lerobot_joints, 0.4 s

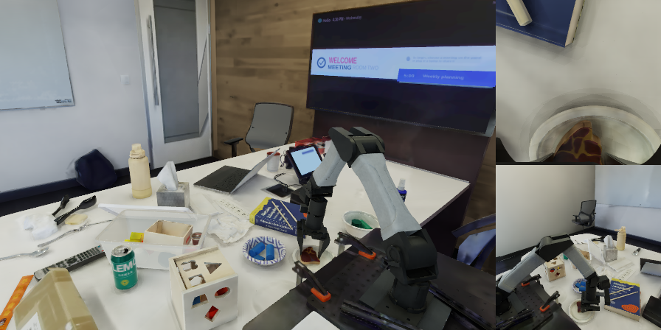R joints -30 144 85 -31 -4 21, 336 -161 22, 4 7 -100, -78 -62 -8, 56. Camera -100 571 642, 67 -65 -34, -69 -72 3
{"j1.pos": -30.2, "j2.pos": 143.6, "j3.pos": 84.8, "j4.pos": -30.9, "j5.pos": -4.5, "j6.pos": 21.4, "grip.pos": 76}

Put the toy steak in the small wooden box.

{"j1.pos": -30.2, "j2.pos": 142.4, "j3.pos": 84.6, "j4.pos": -31.3, "j5.pos": -4.5, "j6.pos": 21.4, "grip.pos": 22}
